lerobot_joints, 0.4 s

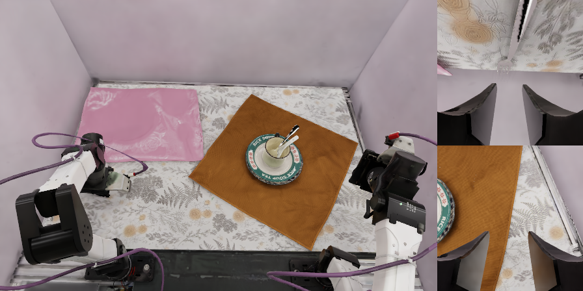R joints -22 47 48 -38 -1 0, 241 -398 201, 75 -29 -59, -36 -93 0, 49. L joints 15 86 50 -48 -19 103, 235 463 60, 1 35 -94, -100 -6 -3, 34. Camera -96 28 878, 52 -1 -85, 2 -100 2
{"right_j1.pos": -21.9, "right_j2.pos": 46.8, "right_j3.pos": 48.3, "right_j4.pos": -37.7, "right_j5.pos": -0.7, "right_j6.pos": 0.1, "right_grip.pos": 53, "left_j1.pos": 15.2, "left_j2.pos": 86.3, "left_j3.pos": 50.2, "left_j4.pos": -47.7, "left_j5.pos": -19.4, "left_j6.pos": 103.1, "left_grip.pos": 37}

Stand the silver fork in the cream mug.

{"right_j1.pos": -21.9, "right_j2.pos": 46.8, "right_j3.pos": 48.3, "right_j4.pos": -37.7, "right_j5.pos": -0.7, "right_j6.pos": 0.1, "right_grip.pos": 53, "left_j1.pos": 15.3, "left_j2.pos": 86.7, "left_j3.pos": 50.2, "left_j4.pos": -49.9, "left_j5.pos": -19.6, "left_j6.pos": 103.3, "left_grip.pos": 37}
